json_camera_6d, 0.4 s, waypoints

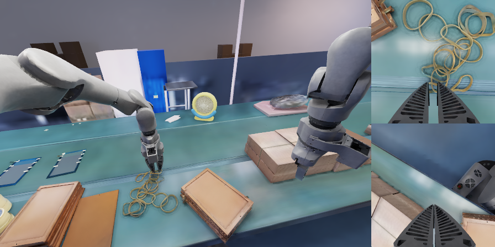R 388 181 508, 22 77 60, -73 54 -42, 0. L -149 236 770, 3 83 55, -97 16 -19, 19. Base. Camera 632, -4 -87 -50
{"right": {"position": [0.388, 0.181, 0.508], "rotation": [0.650, 0.344, -0.678, -0.728, 0.539, -0.423], "gripper": 0.000}, "left": {"position": [-0.149, 0.236, 0.770], "rotation": [0.247, 0.532, -0.810, -0.969, 0.159, -0.192], "gripper": 0.019}, "base": [0.000, 0.000, 0.000]}

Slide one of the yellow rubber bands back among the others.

{"right": {"position": [0.387, 0.182, 0.508], "rotation": [0.654, 0.355, -0.668, -0.726, 0.542, -0.423], "gripper": 0.000}, "left": {"position": [-0.147, 0.250, 0.771], "rotation": [0.260, 0.521, -0.813, -0.965, 0.165, -0.203], "gripper": 0.020}, "base": [0.000, 0.000, -0.002]}
